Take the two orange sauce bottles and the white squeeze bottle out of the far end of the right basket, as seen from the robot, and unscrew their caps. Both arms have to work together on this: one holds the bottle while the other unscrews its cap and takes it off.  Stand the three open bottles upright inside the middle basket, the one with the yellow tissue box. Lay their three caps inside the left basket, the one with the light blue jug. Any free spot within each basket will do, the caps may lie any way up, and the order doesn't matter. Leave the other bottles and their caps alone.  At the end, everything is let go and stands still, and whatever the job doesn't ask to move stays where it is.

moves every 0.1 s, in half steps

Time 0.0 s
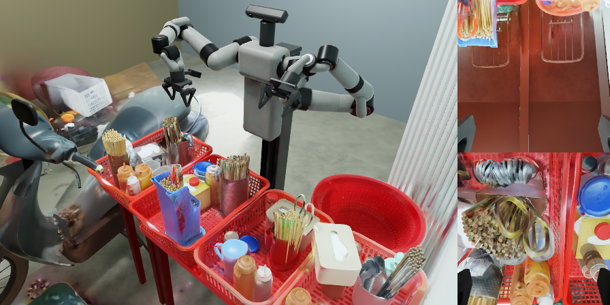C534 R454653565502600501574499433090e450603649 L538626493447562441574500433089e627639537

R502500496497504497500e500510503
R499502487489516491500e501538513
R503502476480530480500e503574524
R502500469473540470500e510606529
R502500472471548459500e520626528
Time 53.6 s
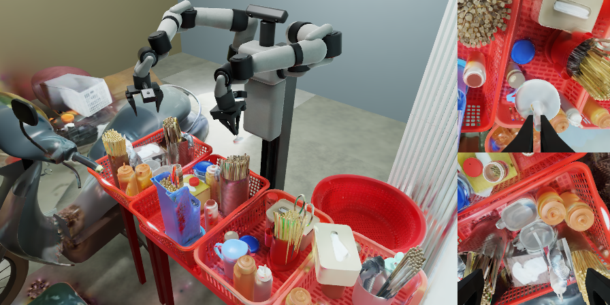C534 R432640518501600495408499461072e461576597 L511641485528595488586469458004e579576510

L499506496e500500500
L498524483499498501496e493506495
L496550466496498501496e485516489
L496578453493500501496e477526483
L500606446494502500496e467536478
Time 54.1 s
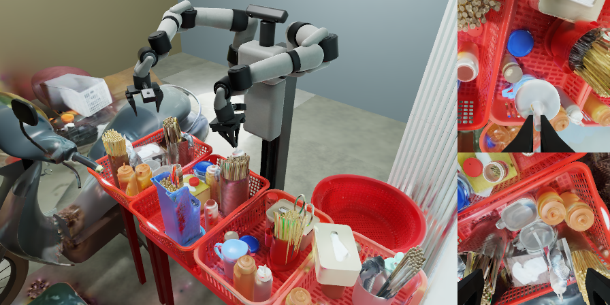C534 R432640518501600495408499461072e461576597 L510652478528595485586468460004e575580508

L505622442495504497496e462544475
L512632438493506495496e459552475
L519642443495512494496e456558478
L531646448495518491496e456562481
L537642454496520490496e456564483
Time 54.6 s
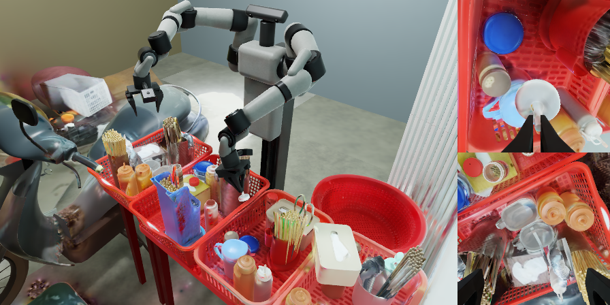C534 R432640518501600495408499461072e461576597 L516686462532592475580460455004e565592503

L540634464498524489496e457566488
L543626473499526487496e461564492
L543614483504528486496e463562495
L540598488505526488496e469558498
L534580493505524488496e474550501
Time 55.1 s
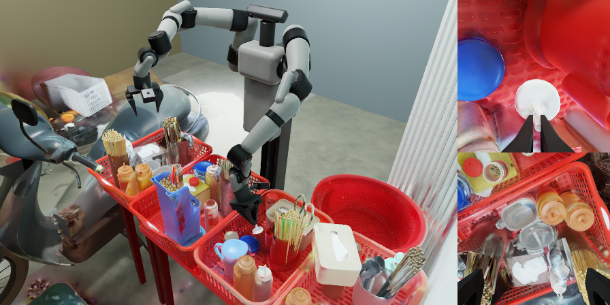C534 R432640518501600495408499461072e461576597 L528714454537587468562451439004e556607501

L530564497506520489496e479542503
L521546500505514493496e484532503
L511528501503510497496e491518502
L501512499e496508501
L497504497
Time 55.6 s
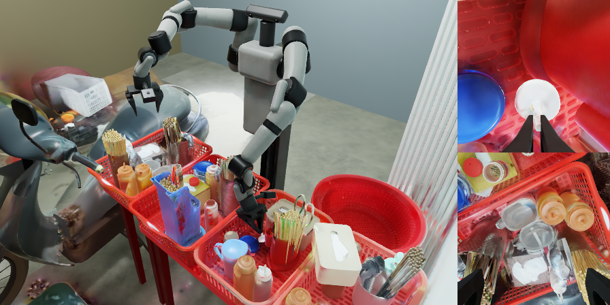C534 R432640518501600495408499461072e461576597 L532722454538586467554450432004e553612502

hold
hold
hold
hold
hold
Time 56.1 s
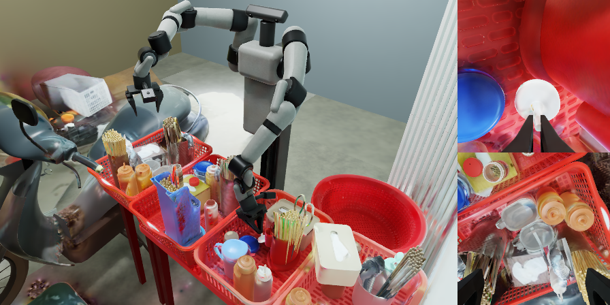C534 R432640518501600495408499461072e461576597 L532722454537587467554450432004e553613502

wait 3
L499524490
L497546481
L496560487
L492562494
L493544498
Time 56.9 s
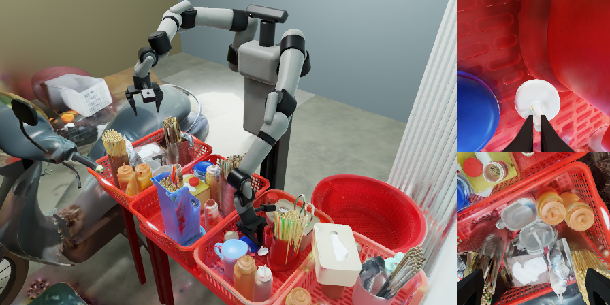C534 R432640518501600495408499461072e461576597 L532733448537586466554450433004e547623504

L496528501
L496512504501500499514
L497502503501500499511
L498500504501500499508
hold
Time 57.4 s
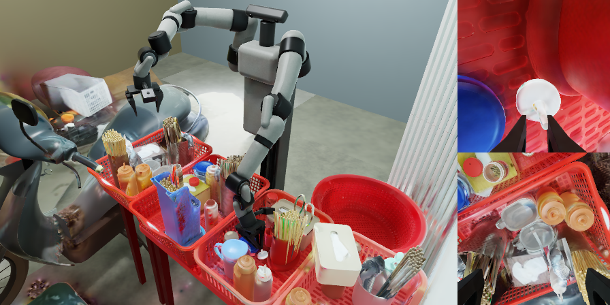C534 R432640518501600495408499461072e461576597 L532735448538586466554450432014e544627506

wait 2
L498500504
hold
L500490506
L502478509
L501458516
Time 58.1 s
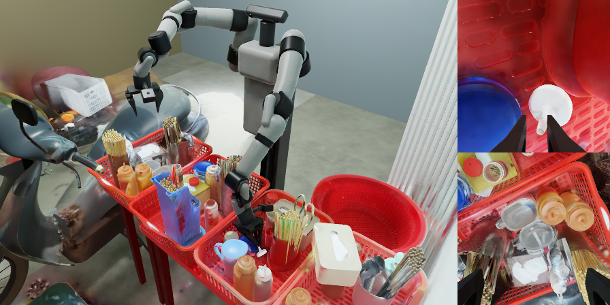C534 R432640518501600495408499461072e461576597 L531734452538587468553451431014e546624504

L507436507
L507414505
L505400506
L500386500
L500380494
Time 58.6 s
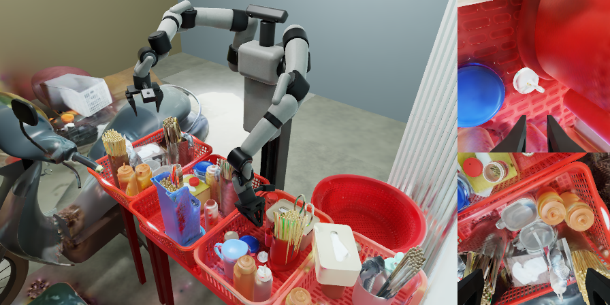C534 R432640518501600495408499461072e461576597 L531712456538587468553451431014e555606502

L478394512499496501500
L459410532503492503500
L455438537514484506500
L460458533521478508500
L468466521521472508500
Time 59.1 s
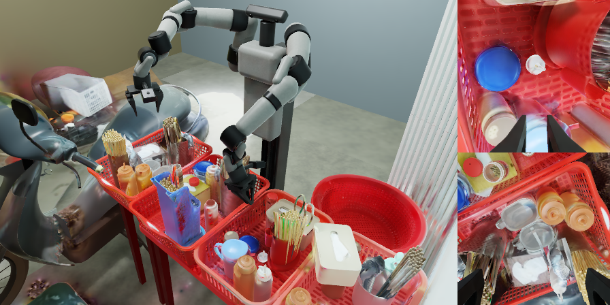C534 R432640518501600495408499461072e461576597 L522695463537591483565461434014e555596504

L470470524524472508500
L469470525524472508500
L467476529524474508500
L467476529524474508500
L467474529524472508500
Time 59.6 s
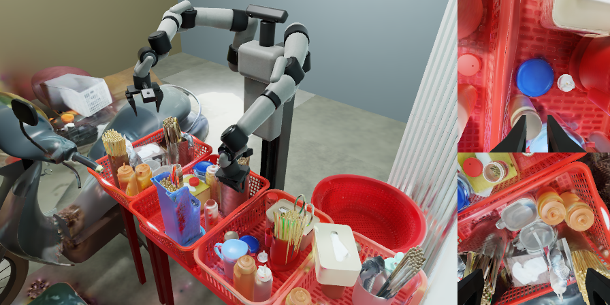C534 R432640518501600495408499461072e461576597 L514687470530595512582480447014e550597504

L466474528525472510500
L466474528525472510500
L469476525525472507500
L467474527525474507500
L466474525524472508500
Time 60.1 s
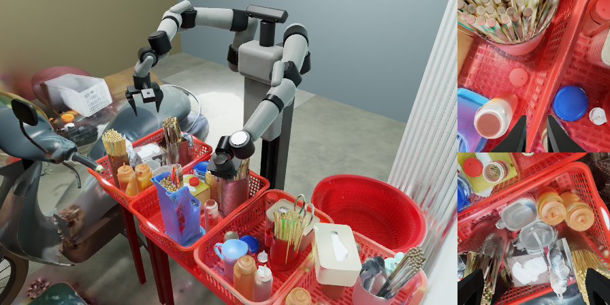C534 R432640518501600495408499461072e461576597 L504680477516591539594498466014e549600504

L466474522524470508500
L471472521524470508540
L469474522525472507540
L466472522525472507540
L466472522526472509540
